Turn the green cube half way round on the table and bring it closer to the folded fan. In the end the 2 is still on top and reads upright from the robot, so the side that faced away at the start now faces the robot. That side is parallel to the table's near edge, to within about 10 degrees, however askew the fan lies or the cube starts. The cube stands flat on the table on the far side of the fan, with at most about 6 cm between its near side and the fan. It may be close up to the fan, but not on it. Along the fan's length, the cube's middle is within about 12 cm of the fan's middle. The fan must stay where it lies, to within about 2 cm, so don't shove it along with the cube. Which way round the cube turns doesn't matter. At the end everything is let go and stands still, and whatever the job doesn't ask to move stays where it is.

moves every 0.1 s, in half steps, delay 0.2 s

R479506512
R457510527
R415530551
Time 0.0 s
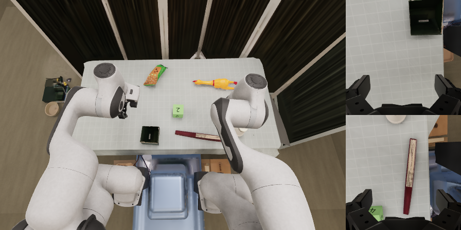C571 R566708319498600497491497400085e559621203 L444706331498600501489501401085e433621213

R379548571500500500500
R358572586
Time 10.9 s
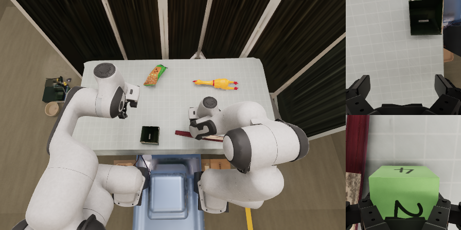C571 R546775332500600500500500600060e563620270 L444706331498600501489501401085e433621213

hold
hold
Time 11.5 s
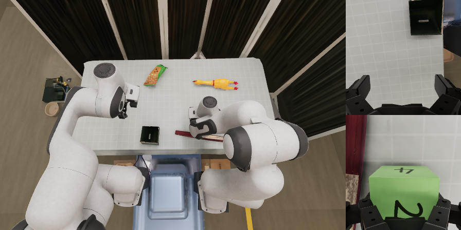C571 R546775333500600500500500600060e563620271 L444706331498600501489501401085e433621213

R502496498500500500525
R502496498500500500520
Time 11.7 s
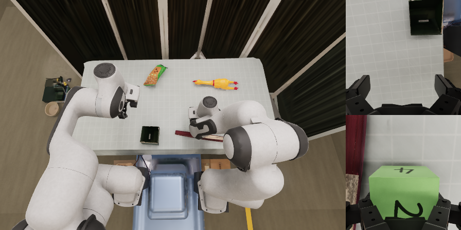C571 R546775333500600500500500600063e563620271 L444706331498600501489501401085e433621213

R502486498500500500508
R502478498
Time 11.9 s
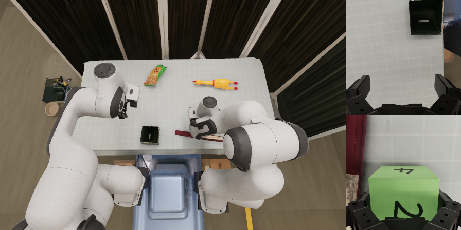C571 R546775333500600500500500600081e563620271 L444706331498600501489501401085e433621213

R502462498
R504448498
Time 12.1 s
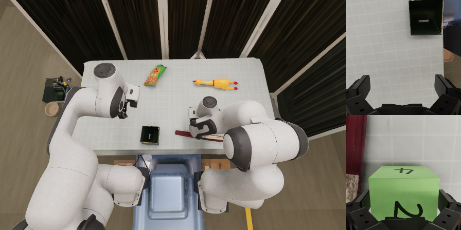C571 R546775333500600500500500600085e563620271 L444706331498600501489501401085e433621213

R510428495
R513416493
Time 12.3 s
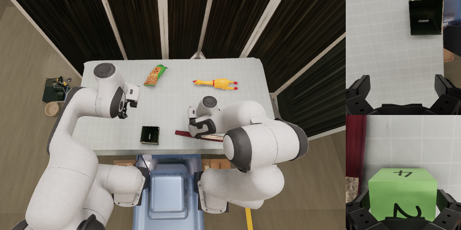C571 R545774333499600500501500600085e563620270 L444706331498600501489501401085e433621213

R515404490
R515398488
